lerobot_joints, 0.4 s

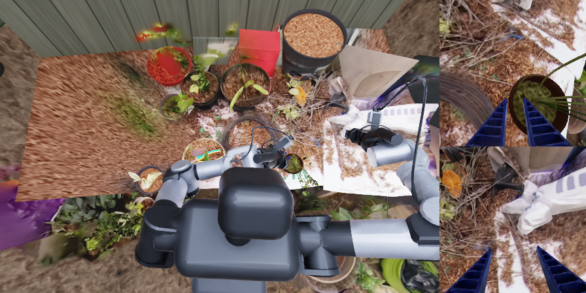R joints -13 -120 33 -106 -98 20 -65, 421 -513 201, 64 -9 -77, -14 -99 0, 64. L joints -54 7 -57 -90 29 55 59, 344 -254 83, 32 -71 -63, -81 -55 21, 25. Camera 14 42 1157, 32 1 -95, 3 -100 0
{"right_j1.pos": -13.2, "right_j2.pos": -119.9, "right_j3.pos": 33.3, "right_j4.pos": -105.8, "right_j5.pos": -98.2, "right_j6.pos": 20.1, "right_j7.pos": -65.5, "right_grip.pos": 62, "left_j1.pos": -54.5, "left_j2.pos": 7.0, "left_j3.pos": -57.3, "left_j4.pos": -90.1, "left_j5.pos": 29.2, "left_j6.pos": 54.6, "left_j7.pos": 58.9, "left_grip.pos": 24}

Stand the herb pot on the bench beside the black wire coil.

{"right_j1.pos": -13.2, "right_j2.pos": -119.9, "right_j3.pos": 33.3, "right_j4.pos": -105.8, "right_j5.pos": -98.2, "right_j6.pos": 20.1, "right_j7.pos": -65.5, "right_grip.pos": 62, "left_j1.pos": -58.8, "left_j2.pos": 16.3, "left_j3.pos": -55.0, "left_j4.pos": -109.4, "left_j5.pos": 34.2, "left_j6.pos": 66.4, "left_j7.pos": 50.5, "left_grip.pos": 25}
